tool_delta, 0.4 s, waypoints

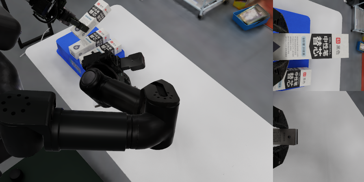R -19 902 665, 38 90 19, 9 17 -98, 34. L -228 872 1002, 42 80 42, 70 2 -72, 55. Camera 1064, 0 80 60, 100 -1 0

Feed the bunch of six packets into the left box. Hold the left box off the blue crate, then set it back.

R577442420521534475488 L523624511498537499493
